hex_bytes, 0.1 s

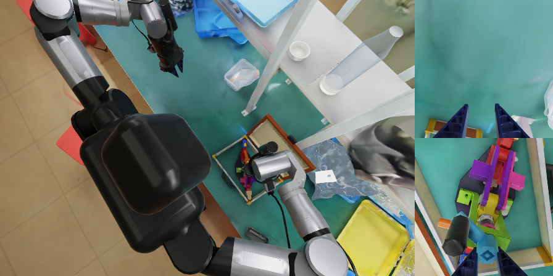R 197 885 73, 1 100 0, -93 1 -38, 20. L -134 805 495, 14 99 -10, 58 0 82, 29. Camera 1044, 0 97 23, 100 0 0

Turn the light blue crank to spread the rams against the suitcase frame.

7FB7FF80080B80857AFFF800800800800800800B79
